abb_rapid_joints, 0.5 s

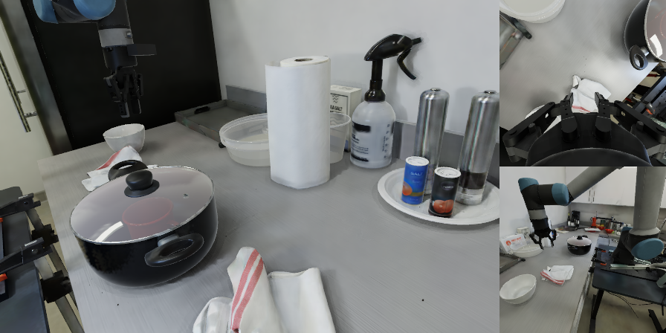R joints -172 -75 109 -119 -94 58, 488 189 186, -9 -8 -99, -75 -64 12, 46. Camera 256 -678 387, 51 74 -43, 79 -60 -10
MoveAbsJ [-171.6,-74.6,109.1,-118.6,-94.1,58.1], vmax, fine, tool0;
g_MoveTo 45.6;

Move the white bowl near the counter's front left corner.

MoveAbsJ [-156.1,-55.9,81.8,-105.6,-93.4,72.3], vmax, fine, tool0;
g_MoveTo 38.4;
